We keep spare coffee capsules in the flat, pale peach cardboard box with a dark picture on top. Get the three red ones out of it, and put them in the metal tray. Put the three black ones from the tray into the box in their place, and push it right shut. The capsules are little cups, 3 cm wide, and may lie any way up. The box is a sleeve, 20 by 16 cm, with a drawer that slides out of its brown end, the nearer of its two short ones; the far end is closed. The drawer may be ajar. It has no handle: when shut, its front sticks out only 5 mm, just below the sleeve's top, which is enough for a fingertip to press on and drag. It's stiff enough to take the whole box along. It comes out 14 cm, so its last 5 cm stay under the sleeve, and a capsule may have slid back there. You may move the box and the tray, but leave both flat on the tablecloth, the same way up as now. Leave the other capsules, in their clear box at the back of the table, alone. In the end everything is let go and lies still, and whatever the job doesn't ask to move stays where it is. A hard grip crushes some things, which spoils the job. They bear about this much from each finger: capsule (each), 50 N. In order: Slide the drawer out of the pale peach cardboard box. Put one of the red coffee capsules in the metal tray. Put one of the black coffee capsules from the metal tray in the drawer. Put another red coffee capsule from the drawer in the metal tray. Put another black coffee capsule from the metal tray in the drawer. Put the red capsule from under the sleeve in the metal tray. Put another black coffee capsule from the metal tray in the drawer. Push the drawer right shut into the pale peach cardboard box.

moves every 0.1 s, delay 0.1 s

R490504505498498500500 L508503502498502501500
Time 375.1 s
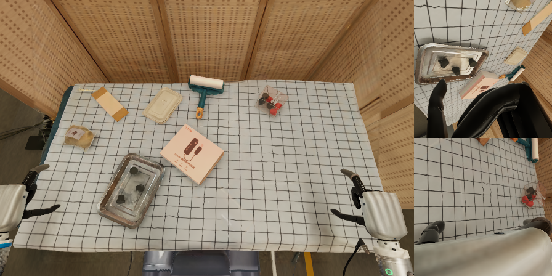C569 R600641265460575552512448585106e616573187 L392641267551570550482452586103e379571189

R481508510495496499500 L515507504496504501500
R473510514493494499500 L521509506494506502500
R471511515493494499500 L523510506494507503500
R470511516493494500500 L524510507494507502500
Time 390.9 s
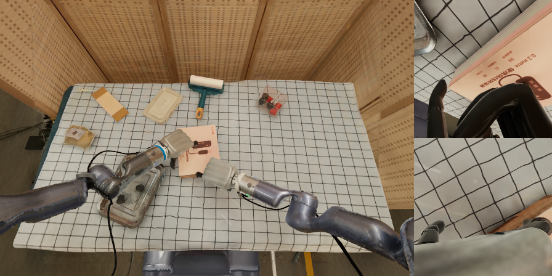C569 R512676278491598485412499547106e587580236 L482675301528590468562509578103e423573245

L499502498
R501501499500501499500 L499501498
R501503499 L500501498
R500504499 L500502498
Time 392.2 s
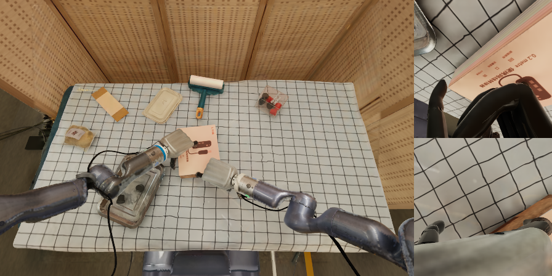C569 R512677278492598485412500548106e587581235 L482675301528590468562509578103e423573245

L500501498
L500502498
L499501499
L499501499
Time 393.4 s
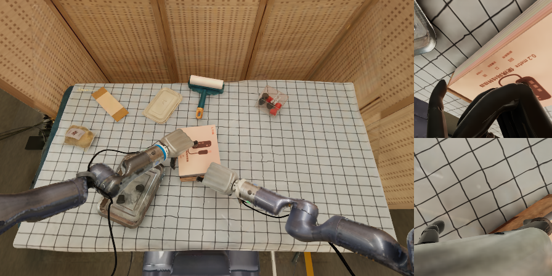C569 R512677274491599487412499548106e591584231 L482675301528590467562510578103e423573246

R502503487 L499502498
R502503486 L499502498
R502503488 L499502498
R501500494 L499502498
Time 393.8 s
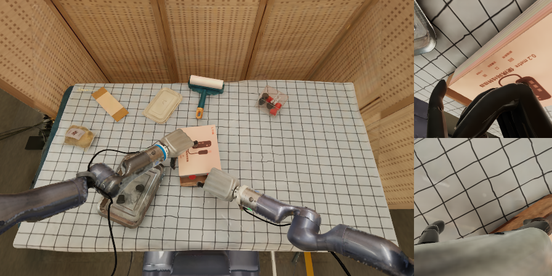C569 R513677270491599486412499548106e594585228 L482675301527590467562510578103e423573246

R501497498 L499502498
R500495499 L499502498
R500493502 L499502498
R499490504 L499502498
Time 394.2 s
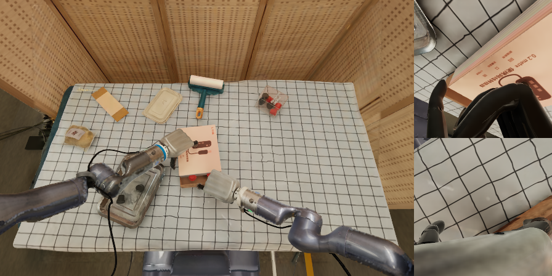C569 R513677268492598484412501548106e595585227 L482675301527590467562510578103e423573246

R499491504 L499502498
R498494503 L499502498
R498496503 L499502498
R498497503 L499502498
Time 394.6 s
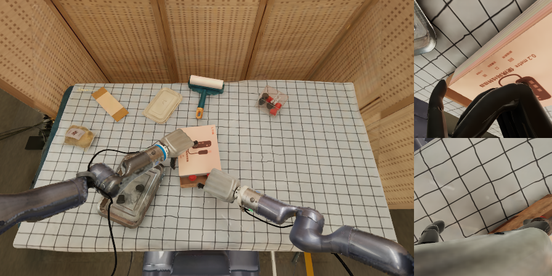C569 R513675269492598484412501548106e596584227 L482675301527590467562510578103e423573246

R498497503 L499502498
R499497502 L499502498
R499497502 L499502498
R499498501 L499502498
L499502498
L499502498
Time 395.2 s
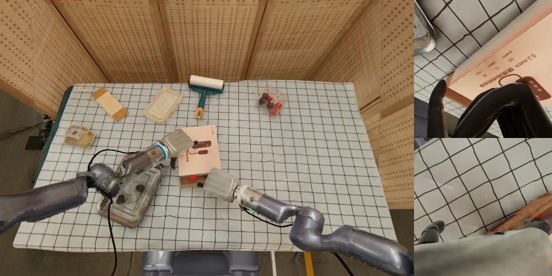C569 R513675269492598485412500548106e596584227 L482675301528590467562510578103e423573246

L499502498
L499502498
L499502498
L499502498
R500500501498502499500 L499502498
R500500502495504499500 L499502498
R498500502491508501500 L499502498
R498501503489510500500 L499502498
R497501503488511500500 L499502498
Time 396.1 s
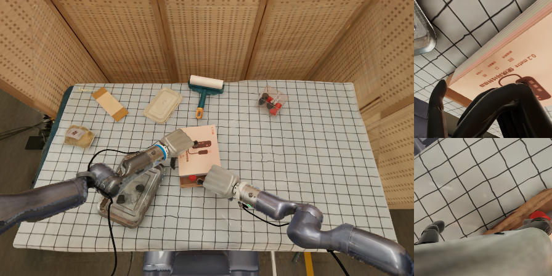C569 R513674270491597478416505554106e595584228 L482675301528590467562510578103e423573246

R498500504490510499500 L499502498
R499501504494507500500 L499502498
R500504502496503500500 L499502498
R500509500 L499502498
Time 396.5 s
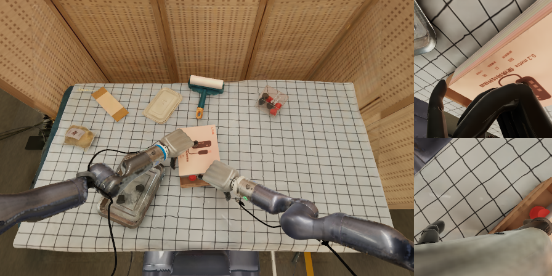C569 R512675272488594467423512562106e589577235 L482675301528590467562510578103e423573246

R499512499 L499502498
R500509493 L499502498
R500504490 L499502498
R501501486 L499502498
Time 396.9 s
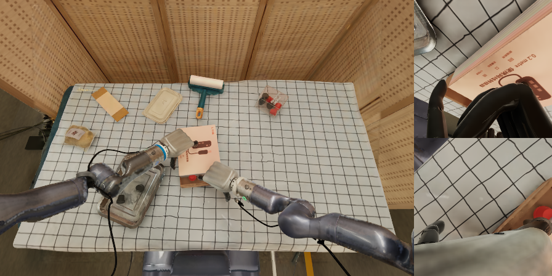C569 R512678271488593466423513563106e589580234 L482675301528590467562510578103e423573246

R502500484 L499502498
R503500479 L499502498
R503501475 L499502498
R502501474 L499502498
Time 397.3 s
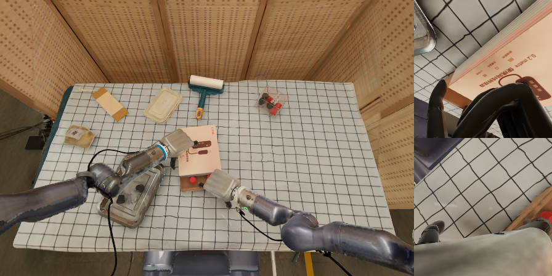C569 R513678264488594467423512563106e589577235 L482675301528590467562510578103e423573246

R502501474 L499502498
R502501473 L499502498
R503501473 L499502498
R503501475 L499502498
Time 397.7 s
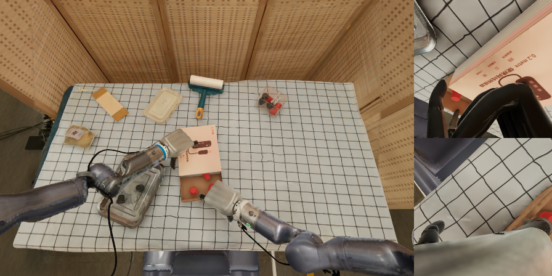C569 R514678254488594467423512563106e590577234 L482675301528590467562510578103e423573246

R502501477 L499502498
R502502481 L499502498
R501502484 L499502498
R500499492 L499502498
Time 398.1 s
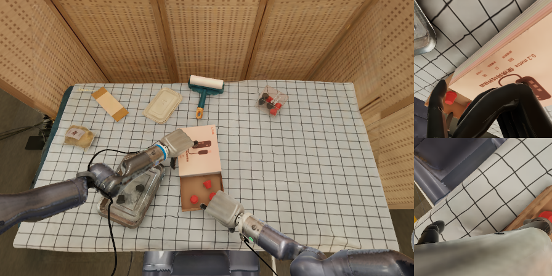C569 R515678247488594467423512563106e592577233 L482675301528590467562510578103e423573246

R500496498 L499502498
R500488501 L499502498
R501482502 L499502498
R510479505 L499502498
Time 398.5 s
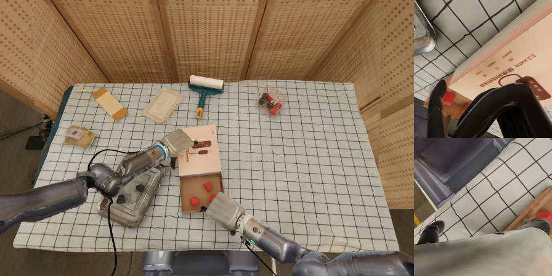C569 R515674246488593466423513563106e592574233 L482675301528590467562510578103e423573246

R518479507 L499502498
R514487505 L499502498
R514494503 L499502498
R516496502 L499502498
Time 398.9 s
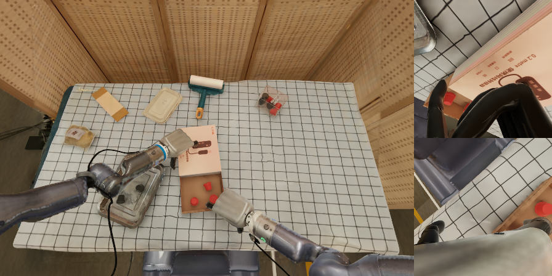C569 R520668248488593466423513563106e596566231 L482675301528590467562510578103e423573246

R518497505 L499502498
R515497504 L499502498
R512498503 L499502498
R507499502 L499502498
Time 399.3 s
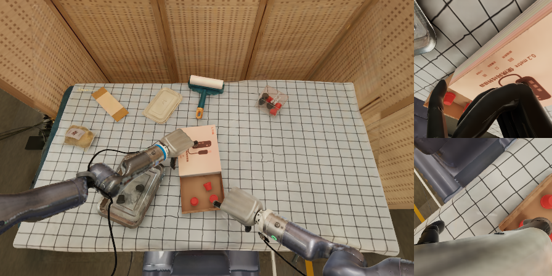C569 R526666249487593466423513563106e601564226 L482675301528590467562510578103e423573246

R506499501 L499502498
R506499501 L499502498
R508499502 L499502498
R508499502 L499502498
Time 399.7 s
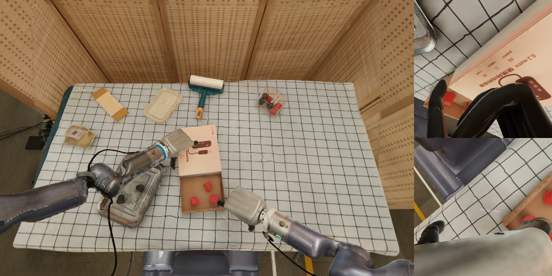C569 R528665249488593466423513563106e603563224 L482675301528590467562510578103e423573246

R508499502 L499502498
R506500501 L499502498
R503501501 L499502498
L499502498
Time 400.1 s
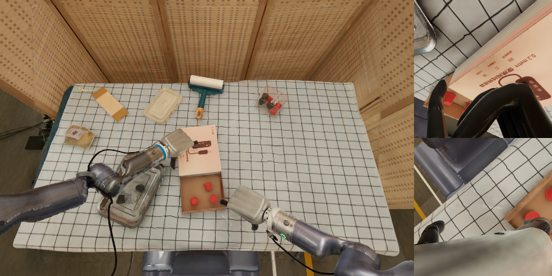C569 R530665250488593466423513563106e604562222 L482675301528590467562510578103e423573246

L499502498
L499502498
L499502498
L499502498
L499502498
L499502498
L499502498
L499502498
L499502498
L499502498
L499502498
R512500502 L500497495
R523500503 L501492493499501501500
R536501506502499498500 L504492487499502500489
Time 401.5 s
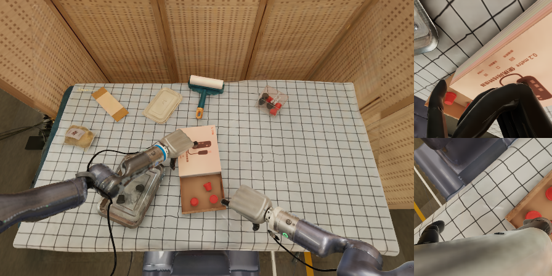C569 R533665250486593465423513563106e605561220 L482674300526590466562511577103e424572246

R538500506502499498500 L506493485500502499489
R537500506503498498500 L507494486500501499495
R528500505502498499500 L509494481501501499486
R522499504 L511494474501502499486
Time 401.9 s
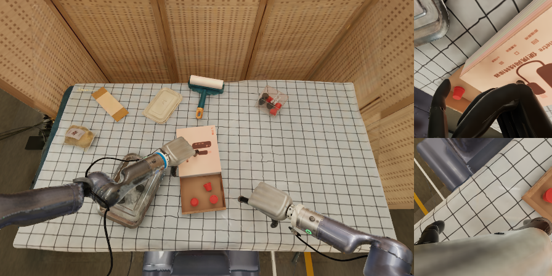C569 R547665252487593466424513563106e606557218 L484674291525589463565513575089e424568247

R517499503 L510495474500502499495
R510499502 L510495476500502500485
R503499501 L511495474501502500485
L512495474501502499495
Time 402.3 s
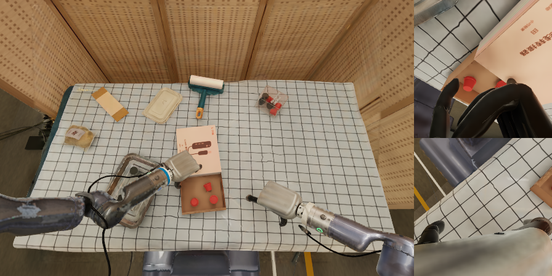C569 R552665253488593466423513563106e606555219 L487673278522589461568515572067e428565248

L510498477500501499487
L509500481500501499486
L508500485500501499495
L507499488
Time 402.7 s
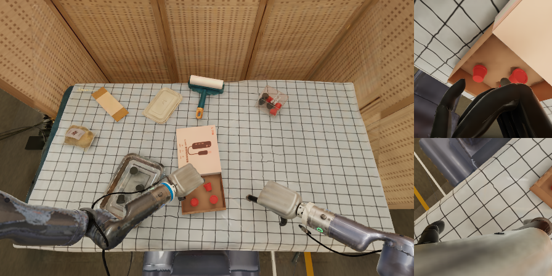C569 R552665253488593466423513563106e606555219 L490674268521589459569516570051e430565248

L507498491501501499500
L505498497
L504499499501500499493
L504501498501500499493
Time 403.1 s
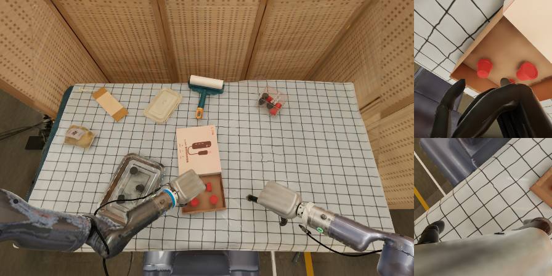C569 R552665253488593466423513563106e606555219 L491674264521588458570516569050e432566248

L504502497
L504501498
L504501498501501500500
L504501498
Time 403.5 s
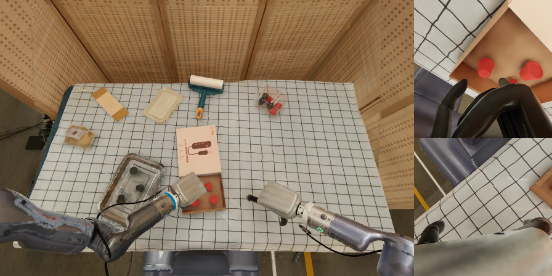C569 R552665253488593466423513563106e606555219 L492676261521588458571516569045e432568248

L503499500
L503498503
L503497504
L502497504
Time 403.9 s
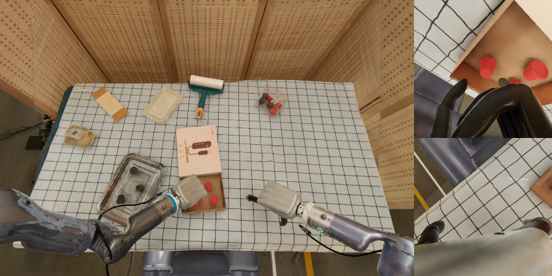C569 R552665253488593466423513563106e606555219 L492677260520588457571517568045e433568248

L502497504
L502497504
L502498503
L502498502
L501499502
hold
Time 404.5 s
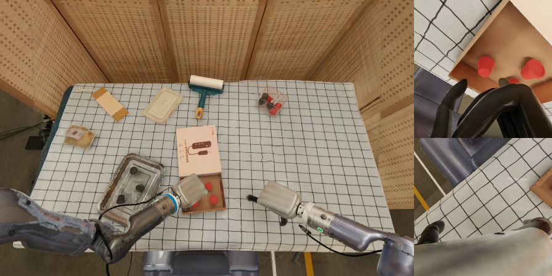C569 R552665253488593466423513563106e606555219 L493676261520589458571516569045e433568248

hold
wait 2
L501506499
L502512499501500499500
L502516497
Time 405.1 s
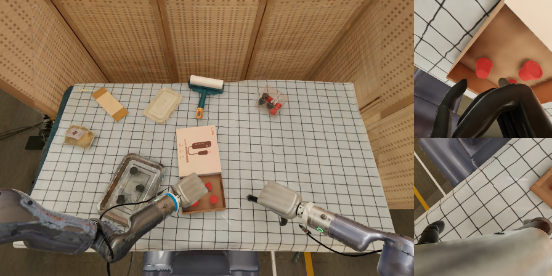C569 R552665253488593466423513563106e606555219 L493677262521589459571515569045e433570248

L500517497
L500516498
L500516497
L500510497499500500466
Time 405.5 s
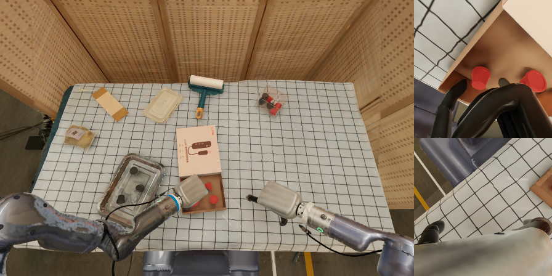C569 R552665253488593466423513563106e606555219 L494684262521589460571514569045e433576247

L500504497499500500466
L500501498499500500489
L500501498499500500489
L500501499500500500489
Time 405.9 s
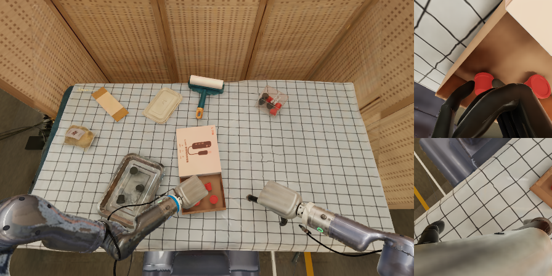C569 R552665253488593466423513563106e606555219 L494685261521589459571515569025e433577247

L500493500
L500486499
L500477501
L499473502
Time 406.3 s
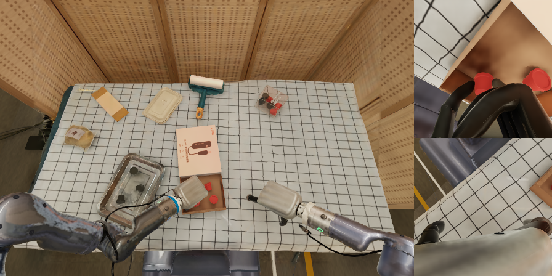C569 R552665253488593466423513563106e606555219 L494682260521589459571515569025e433574248

L500476503
L500482503
L500490501
L499496501
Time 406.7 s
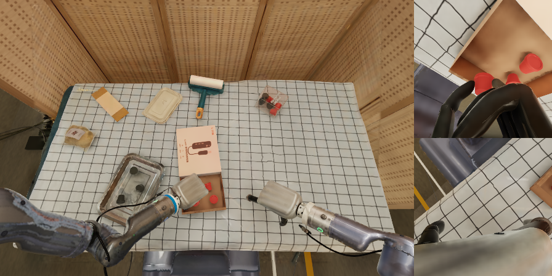C569 R552665253488593466423513563106e606555219 L494673261521589459571515569025e433566248

hold
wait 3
L498494501
L497487502
L488488507
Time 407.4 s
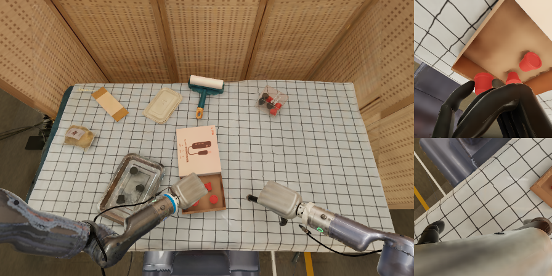C569 R552665253488593466423513563106e606555219 L493671261521589459571515569025e431564248

L480492510
L471498514
L468500516
L469501515
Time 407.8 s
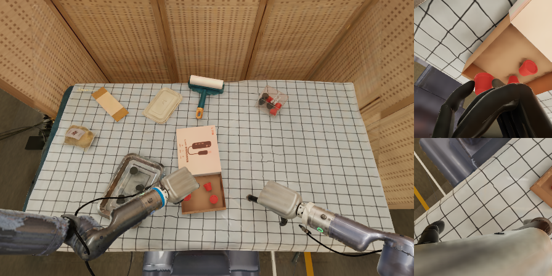C569 R552665253488593466423513563106e606555219 L485668265522589459571514569025e424560246

L469501514
L468500515
L467500516
L468501516
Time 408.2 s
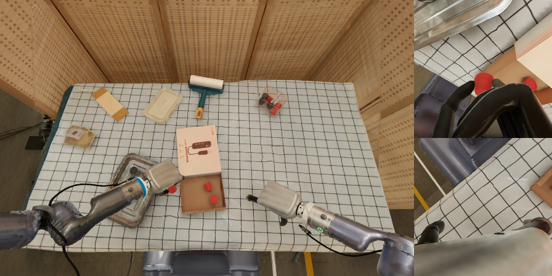C569 R552665253488593466423513563106e606555219 L472668271522588459571514569025e413559242

L467501516
L466501515
L467502516
L466503516
